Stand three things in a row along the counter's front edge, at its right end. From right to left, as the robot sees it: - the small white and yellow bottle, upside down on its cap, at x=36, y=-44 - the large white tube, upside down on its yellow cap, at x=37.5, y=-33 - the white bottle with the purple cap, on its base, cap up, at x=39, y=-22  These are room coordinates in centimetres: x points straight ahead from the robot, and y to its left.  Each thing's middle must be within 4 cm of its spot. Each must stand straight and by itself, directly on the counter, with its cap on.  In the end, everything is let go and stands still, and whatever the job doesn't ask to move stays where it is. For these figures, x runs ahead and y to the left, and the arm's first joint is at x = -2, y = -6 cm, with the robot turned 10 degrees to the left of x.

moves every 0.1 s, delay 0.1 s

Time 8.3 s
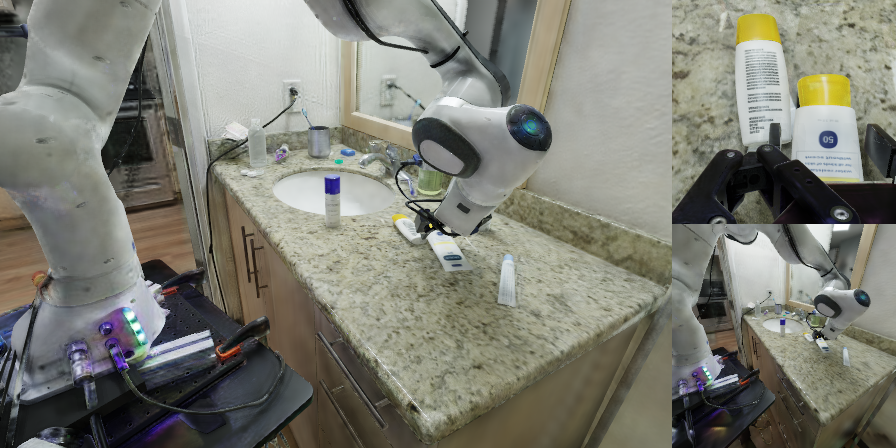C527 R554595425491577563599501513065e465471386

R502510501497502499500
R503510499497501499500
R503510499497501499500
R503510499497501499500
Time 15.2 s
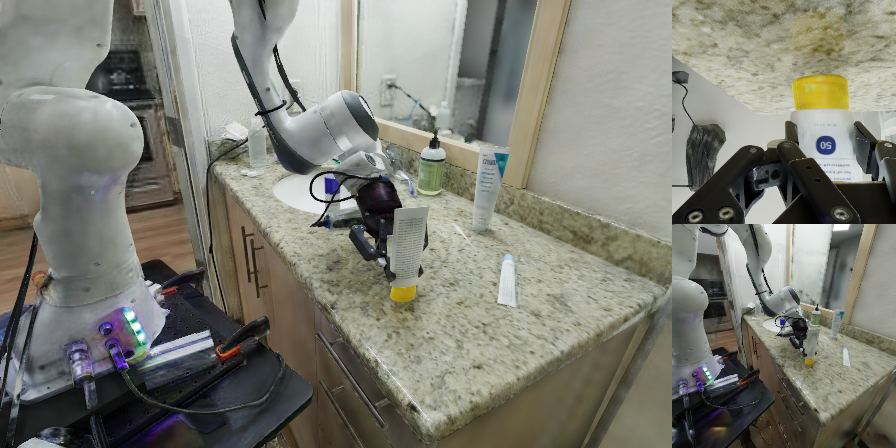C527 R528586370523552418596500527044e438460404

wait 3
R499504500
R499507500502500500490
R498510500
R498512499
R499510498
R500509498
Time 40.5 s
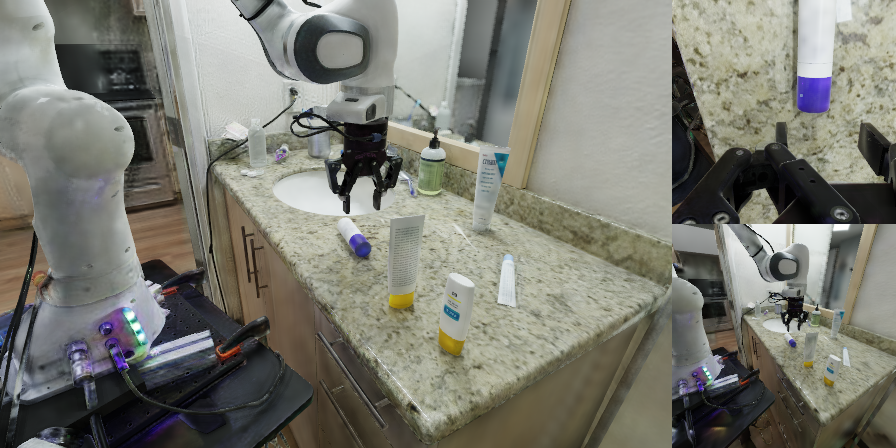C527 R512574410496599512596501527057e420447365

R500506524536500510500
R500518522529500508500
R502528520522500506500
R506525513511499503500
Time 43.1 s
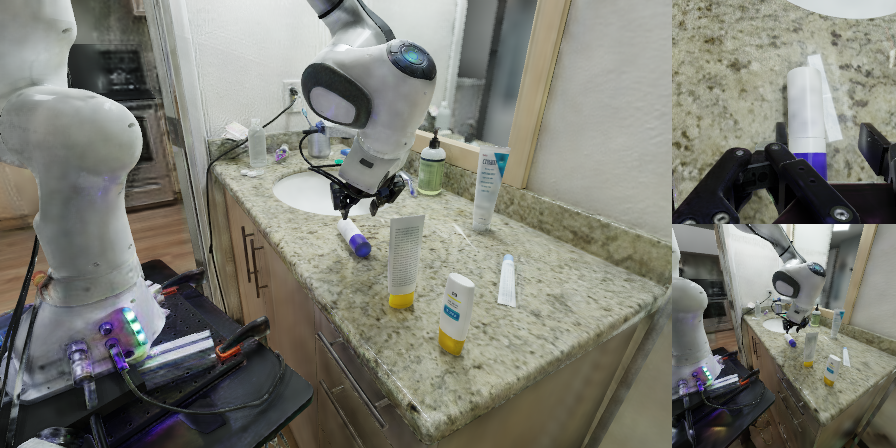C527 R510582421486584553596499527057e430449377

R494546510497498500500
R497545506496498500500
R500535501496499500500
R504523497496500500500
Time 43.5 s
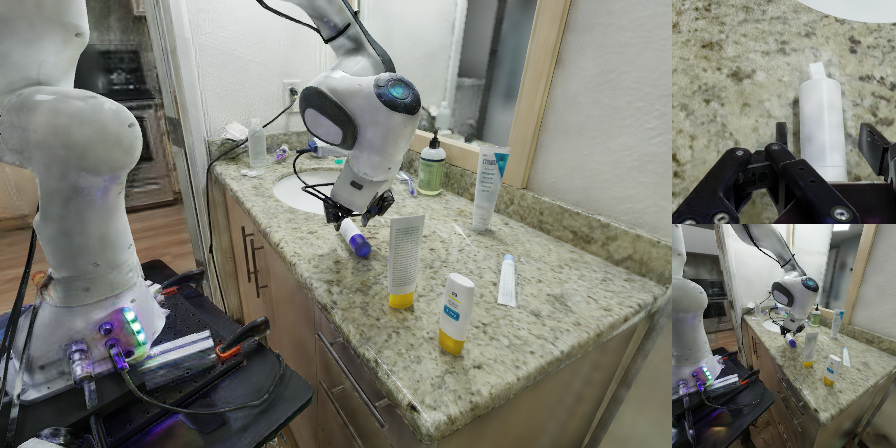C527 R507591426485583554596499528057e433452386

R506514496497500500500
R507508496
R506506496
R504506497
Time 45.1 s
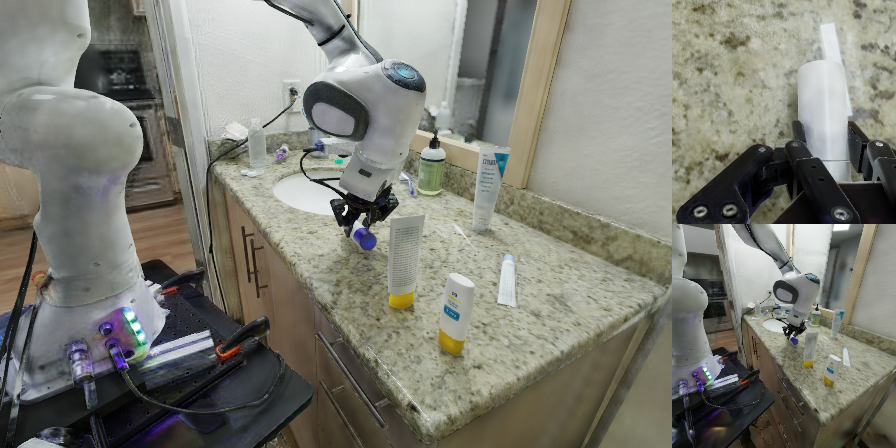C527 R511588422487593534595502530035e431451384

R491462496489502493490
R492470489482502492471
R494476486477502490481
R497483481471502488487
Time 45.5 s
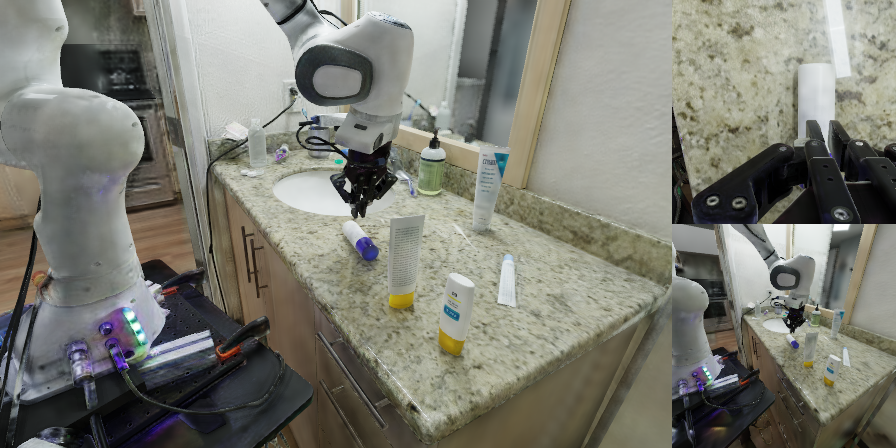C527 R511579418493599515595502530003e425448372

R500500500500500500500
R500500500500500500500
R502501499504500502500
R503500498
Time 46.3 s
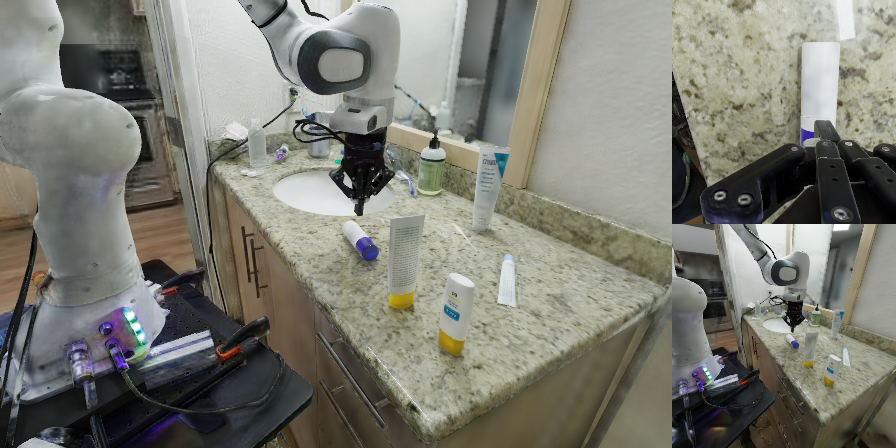C527 R511579417495600506596503529000e424448371

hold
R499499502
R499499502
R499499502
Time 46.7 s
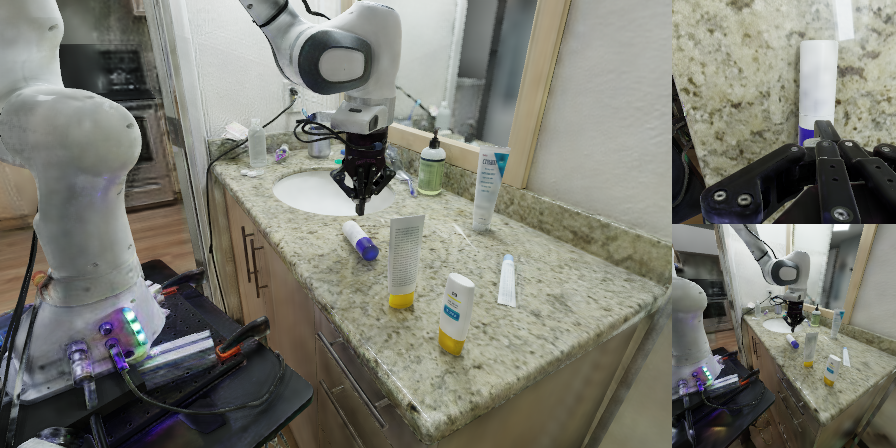C527 R512578417495600507595502530000e424448371

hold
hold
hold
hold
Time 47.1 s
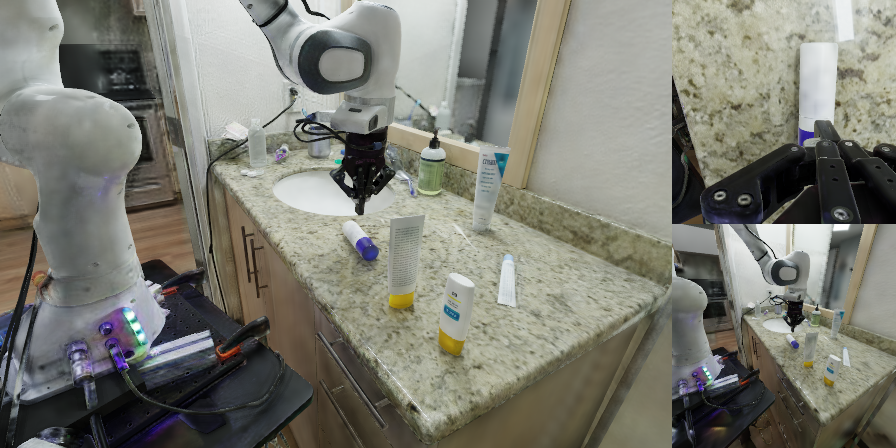C527 R511578417495600507595502530000e424448371

R500504500506500501540
R501508500512500503540
R502514499518500504540
R504519496521500505540
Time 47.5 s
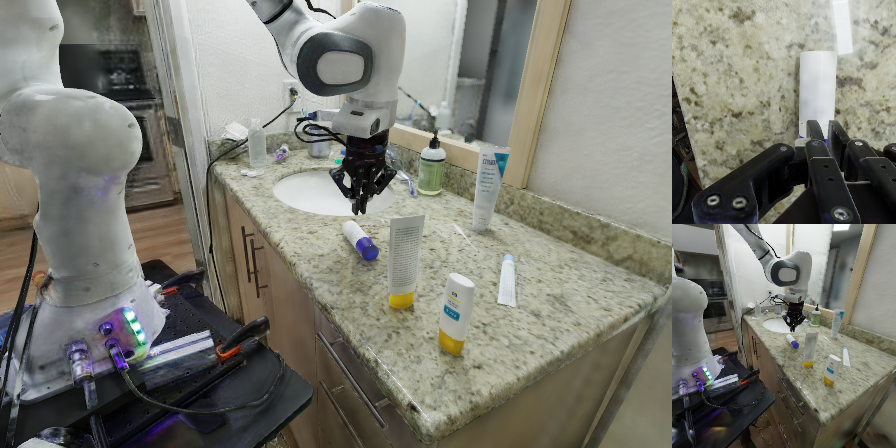C527 R511579418492599515595503530016e425448371

R505527497521499504539
R505533498519499504530
R502537501512498503521
R501540502507498503512
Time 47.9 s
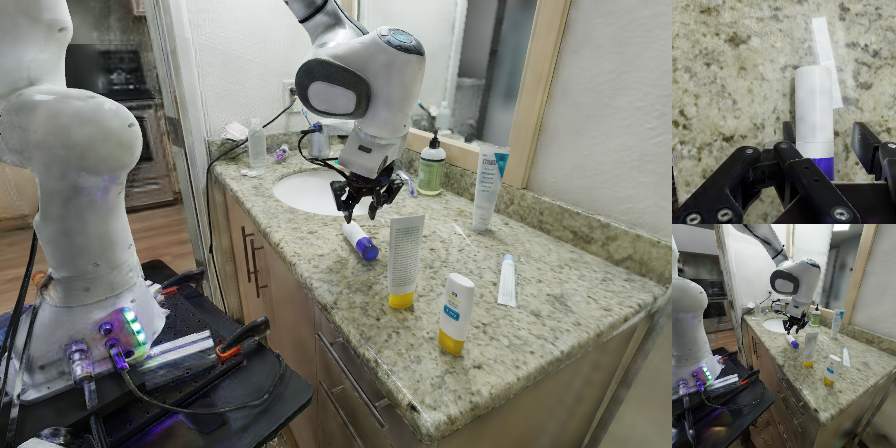C527 R511584419489591540596499529052e428449376

R501537503503498502500
R501534504501499502500
R501525501
R501517499
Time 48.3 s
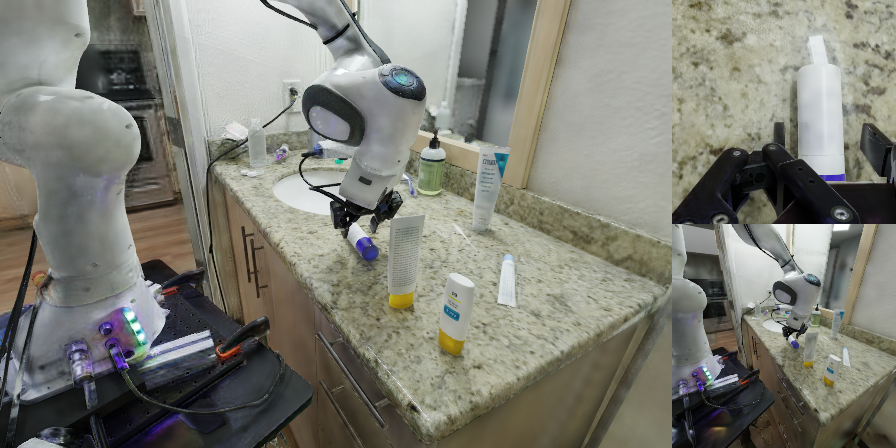C527 R511593421488588545595498530060e434452386

R501510497
R501506497
R500504497
R500504497
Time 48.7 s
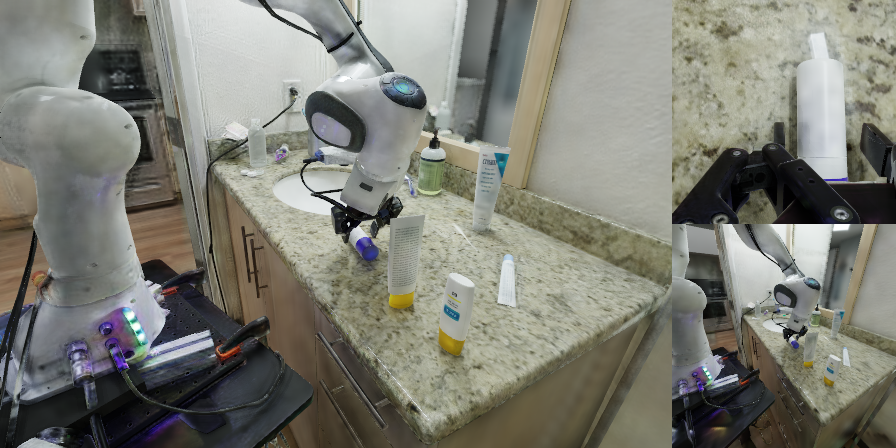C527 R512595421487589545595498531060e435453389

R500504498
R500504498
R499503499
hold
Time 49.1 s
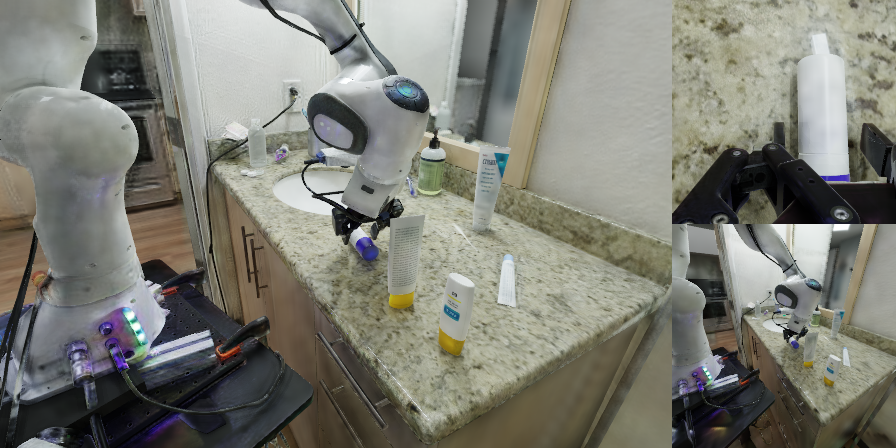C527 R512596420486588545595499530060e436454390

hold
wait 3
R500501501
R500504501500499501500
R500504501500499501460
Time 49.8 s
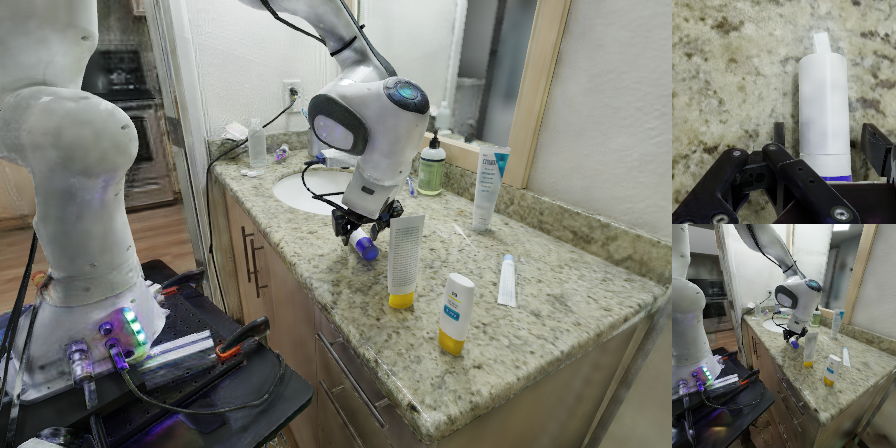C527 R512596420486588544595500531060e437454390

R501503501500500501460
R501503500500500500460
R501502501500500500460
R501501501500500500462
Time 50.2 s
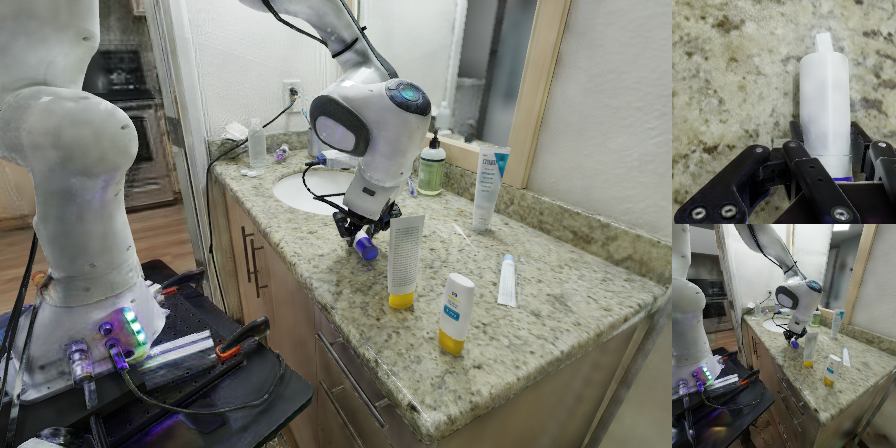C527 R512597420485588544595500531035e437455391

R500501501500500500465
R500501501500500500465
R500501500500500500465
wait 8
R500494499497501499490
R500486498494501498490
R500479496489501497490
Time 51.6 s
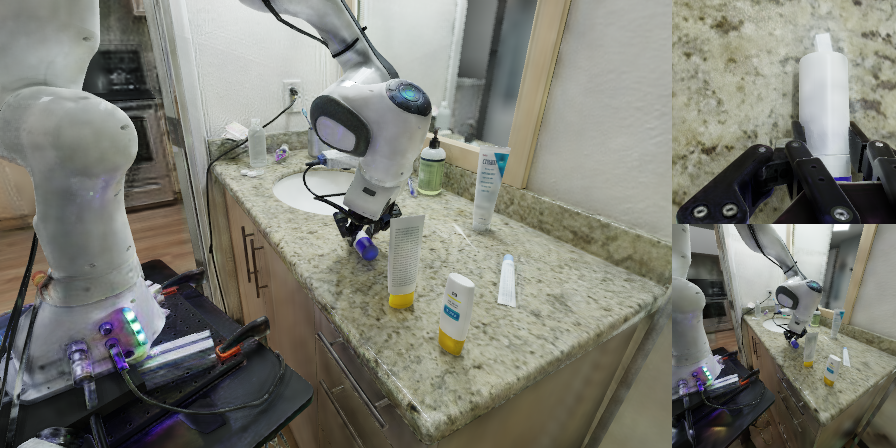C527 R512597421485589544595501531035e437454390

R500471494485501495490
R500469492481502493490
R498469491479503492490
R496473489478504491490
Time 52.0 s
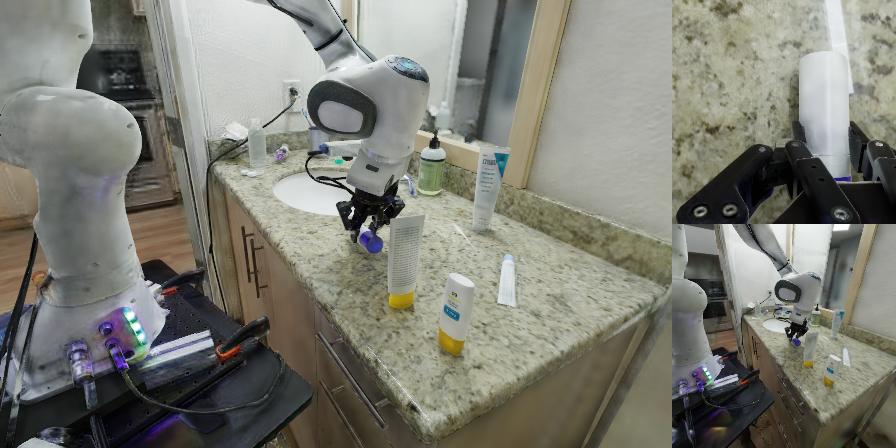C527 R514592417488596523595504532035e433452387

R495476489477504490490
R495478489477504489490
R497479489478504489490
R497481490478504489490
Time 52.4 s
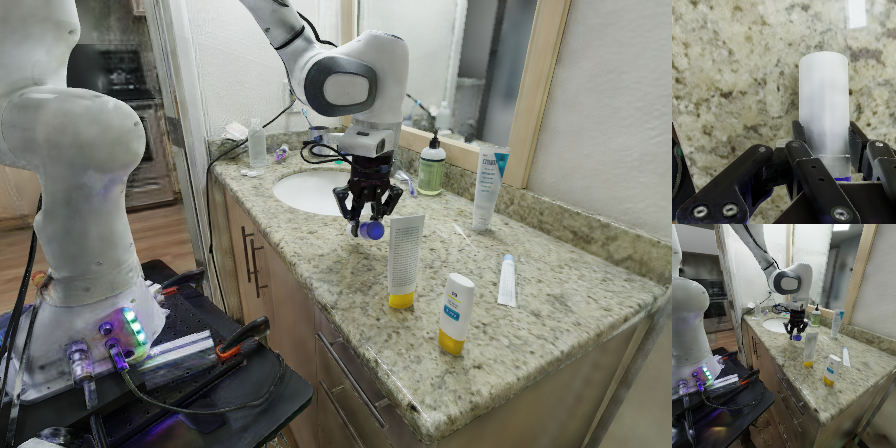C527 R514588412494600498595506529035e429450382

R497483489477503490490
R498484489476503490490
R501484489475503490490
R504485488475502489490
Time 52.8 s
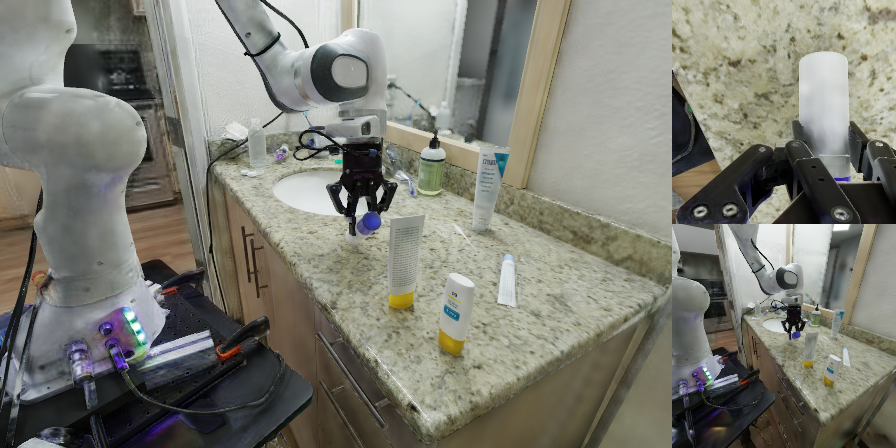C527 R512585407501596473596506526035e428449381

R507487487474502489490
R509491486473502488490
R510493486472501488490
R511494486471501487490
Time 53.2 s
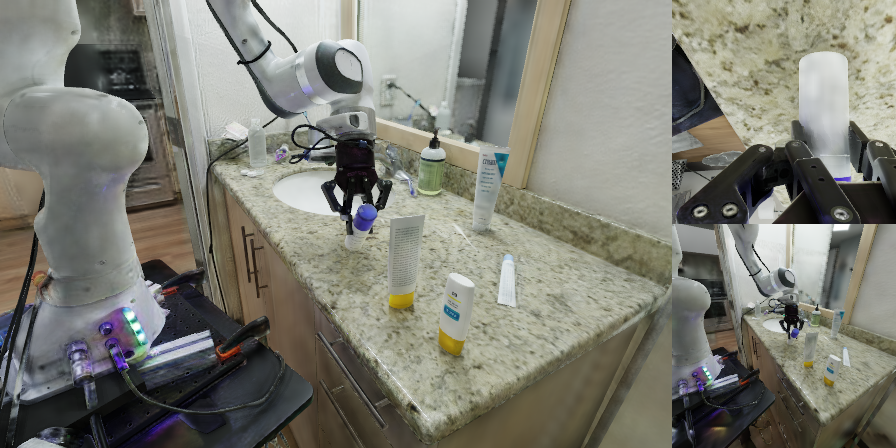C527 R511583402507584446597506522035e428451389

R512495486471500487490
R513495487471500487490
R514495487471500487490
R515494489474499488490
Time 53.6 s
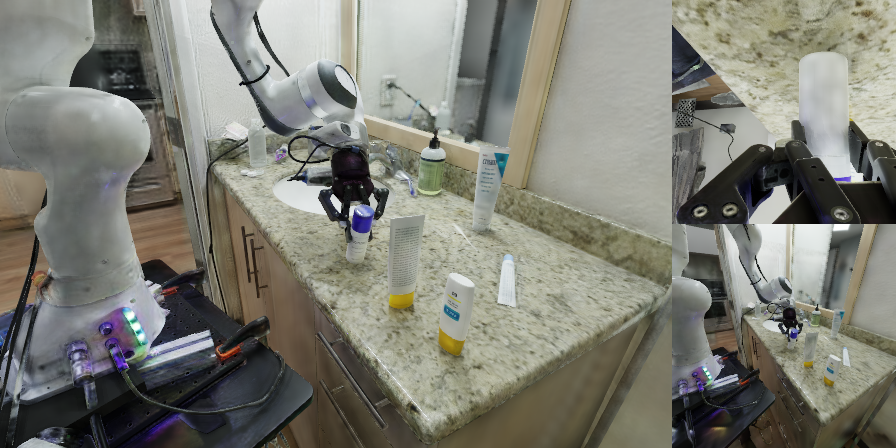C527 R511584396510565425598506518035e430456402

R515494492477498489490
R515492497484498491490
R514490501491497492490
R513488504496497493490
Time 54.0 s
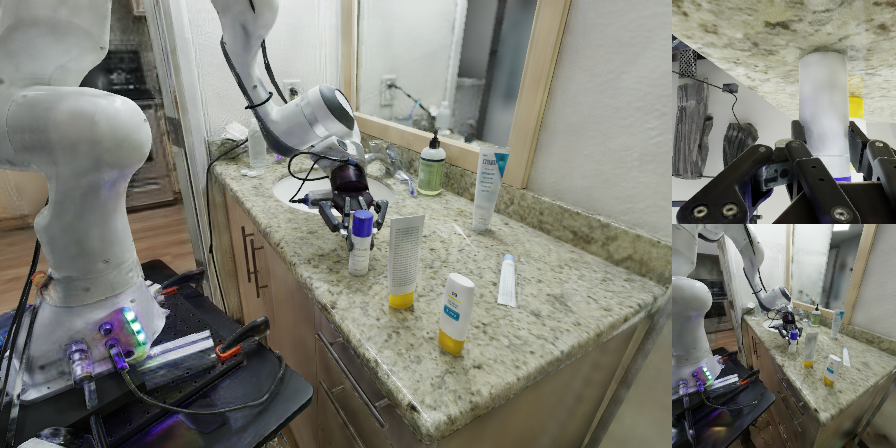C527 R512585393512549414598505517035e431463414

R511488505499497494490
R509488504500497495490
R508488504500497495490
R505489503500498496490
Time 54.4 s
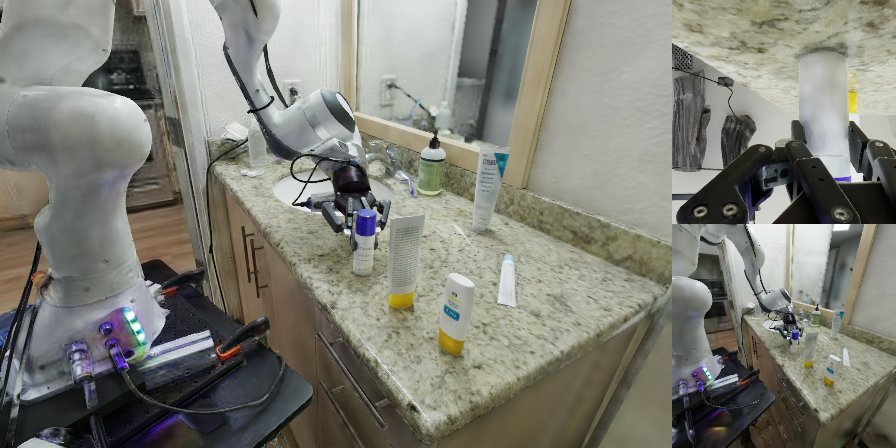C527 R513585393514548413598503518035e431464415

R502492502
R500494501
R499497500
R498499499
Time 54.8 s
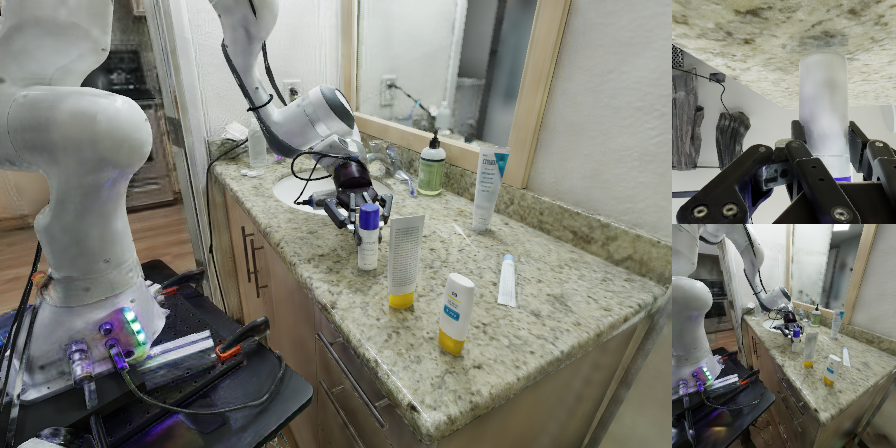C527 R515583394517547413598500519034e430464415

R497500498
R497501498
R497502498
R499502499
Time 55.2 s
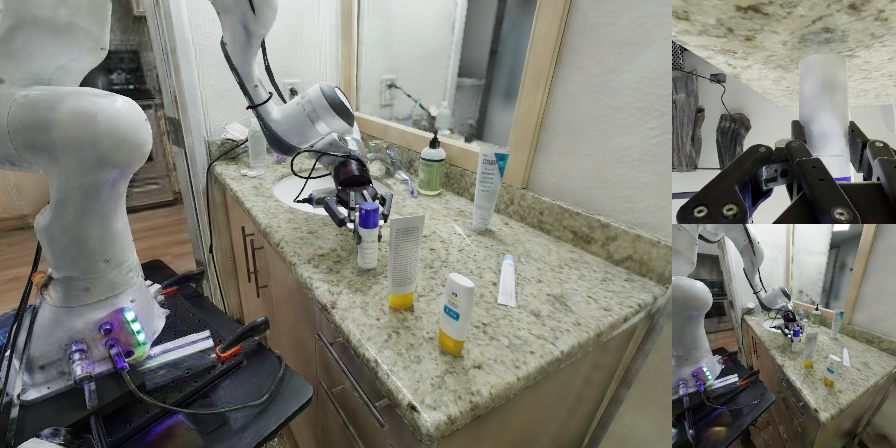C527 R514582394517547413598500519034e430463414

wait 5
R501504501
R501507501
R501510501
R501513501
R501513501
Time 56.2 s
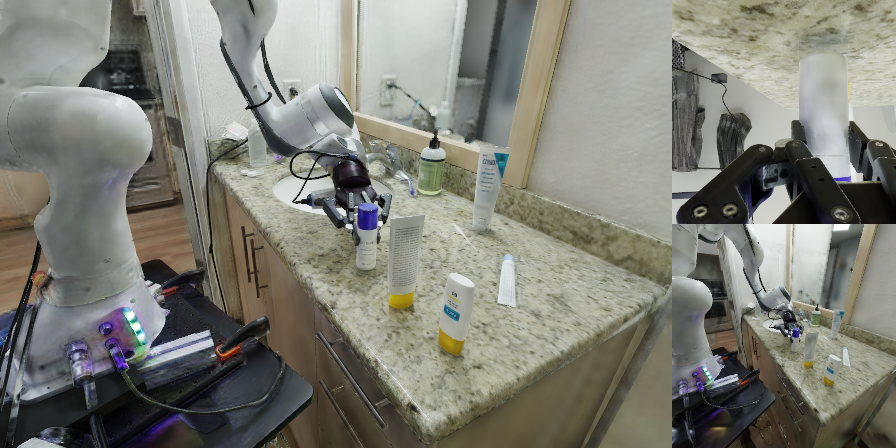C527 R514583394517547413598500519034e430463414

R501511500
R502510500
R503509500
R503509501
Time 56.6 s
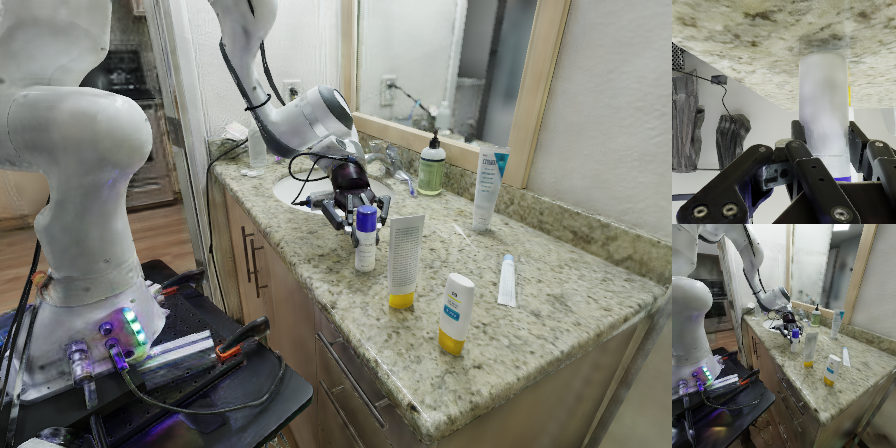C527 R514583394517547414598500519034e430463414

R503509501
R502508500499501500528
R502506500499501500528
R502503501500501500528
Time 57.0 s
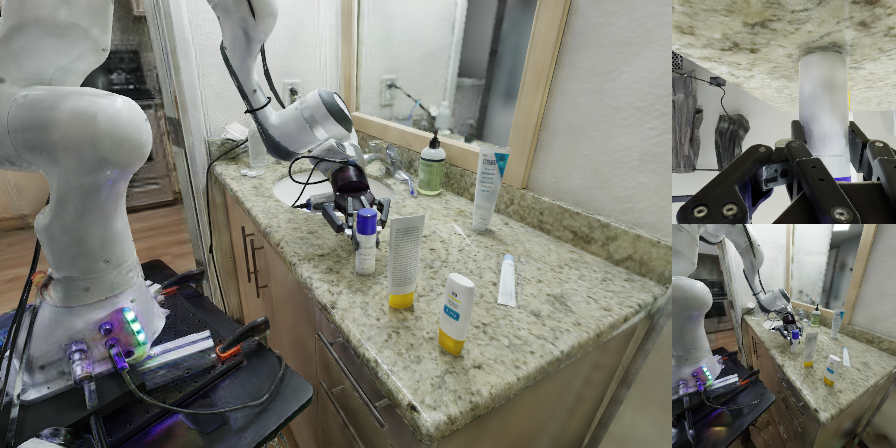C527 R514585393517547413598500520038e430464415

R502501502501501500521
R501500502501501501512
hold
R498501501
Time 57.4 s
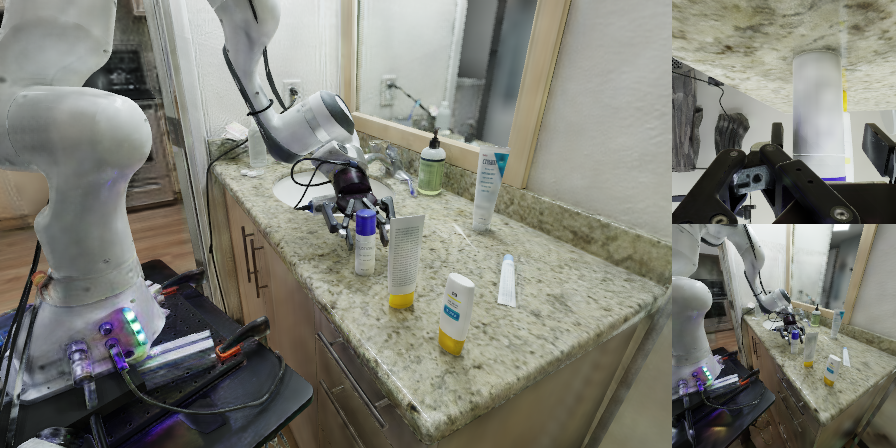C527 R515585394518546413598499519063e431465416

R497501501
R498500500
hold
hold
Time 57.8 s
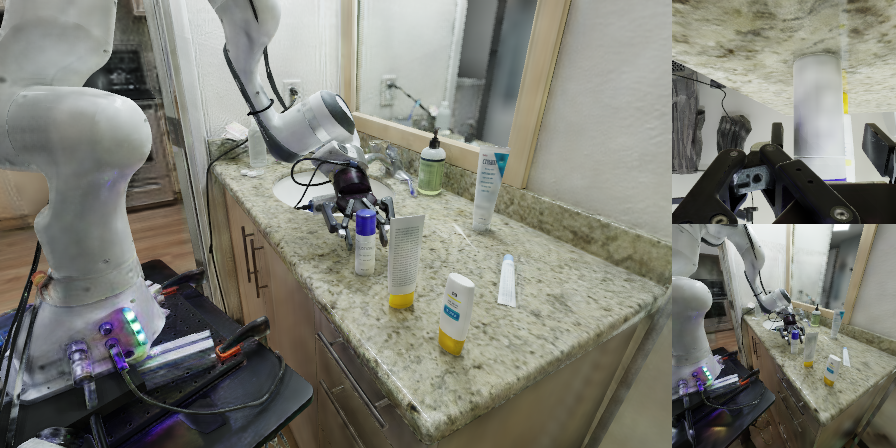C527 R515586394517547413598500519063e431465416

hold
hold
R497488513
R494477527
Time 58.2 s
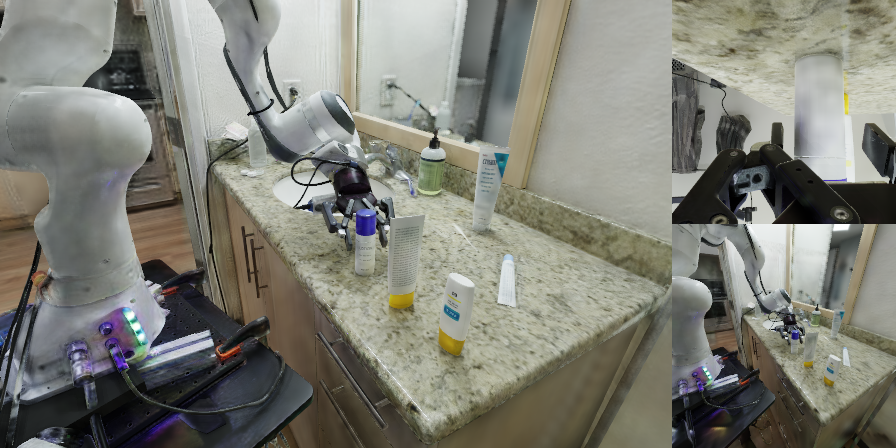C527 R515586394516547413598501519063e431465416

R490459542
R486445553
R486444547
R487448536
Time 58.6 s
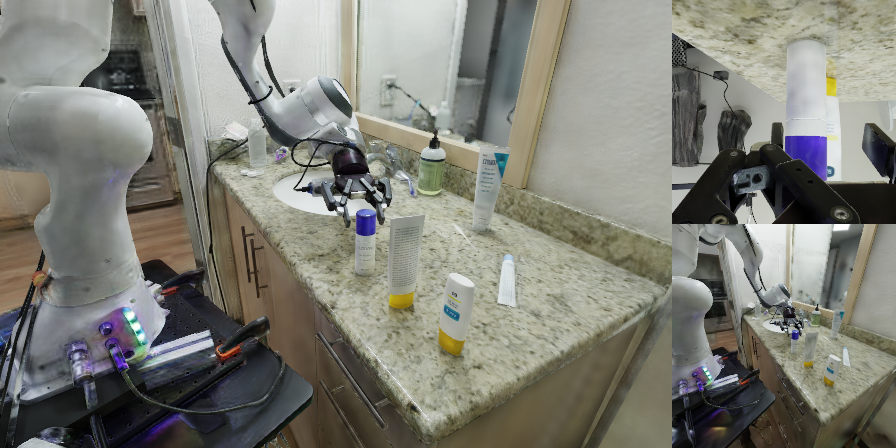C527 R513577405517546413598501519063e429464416

R491465518
R493479505
R494490499
R494494497
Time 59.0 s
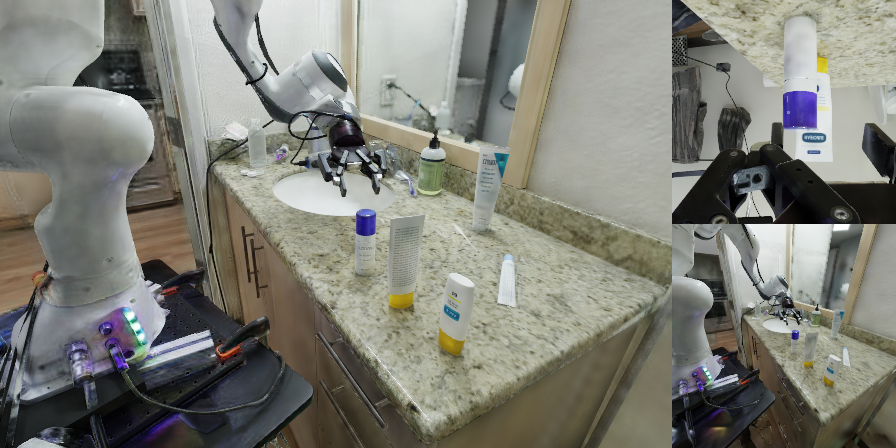C527 R512567413517547414598501519063e426461413

R495495497
R495495497
R495496498
R496497499
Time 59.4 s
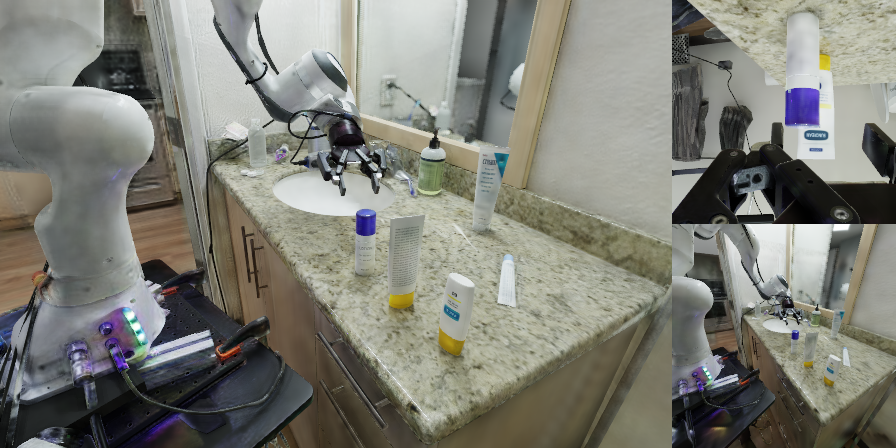C527 R512566412516547413598501519063e426461413

R496498499
R497499499
hold
hold
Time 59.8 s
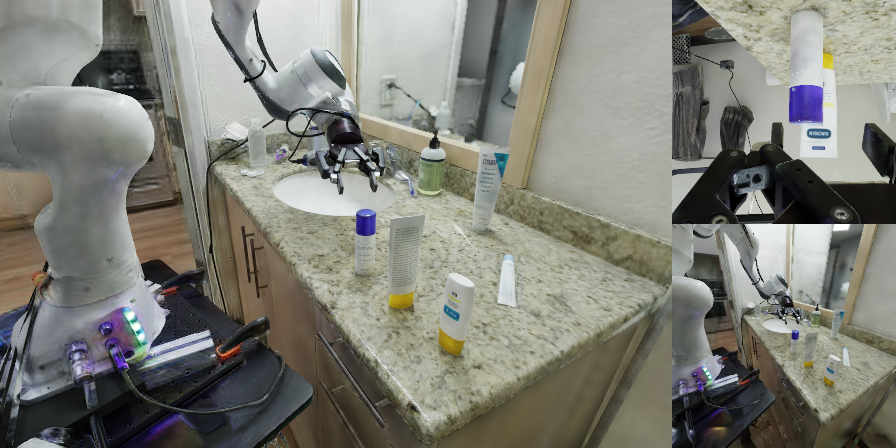C527 R511566412516547413598501519063e426460412

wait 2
R502500500
R502500500
R502500500
R502500500
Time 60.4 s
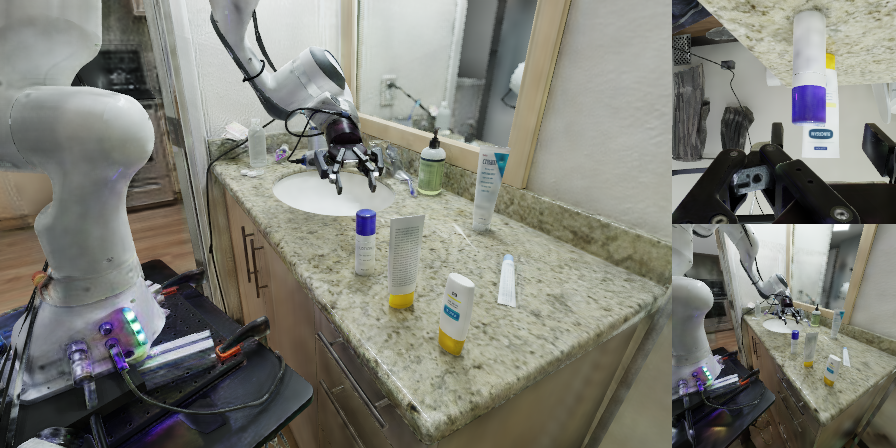C527 R510566412516547413598501518063e426460412

R502500500
R502500500
R502500500
R502500500
R502500500
R502500500
R502500500
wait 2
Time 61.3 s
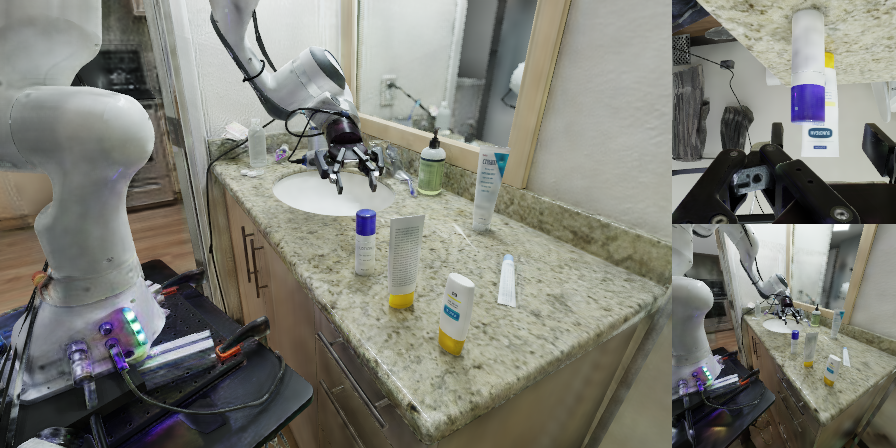C527 R510565412516547413598501519063e426460412

hold
hold
hold
hold
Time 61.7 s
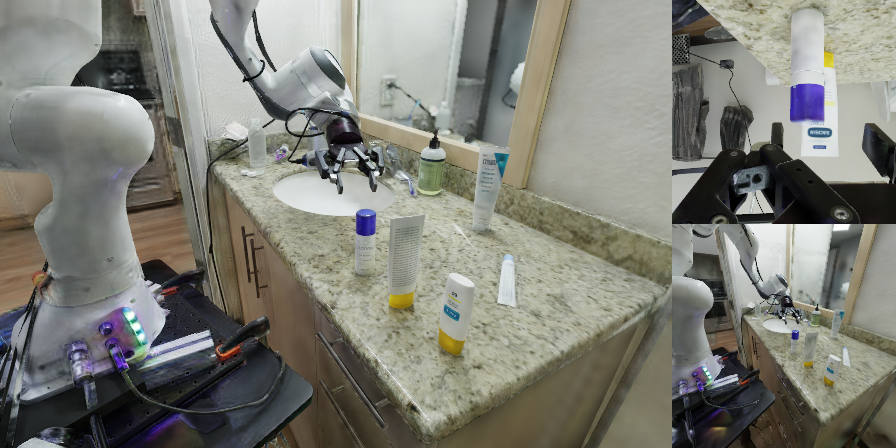C527 R511565412516547413598501519063e426460412

done
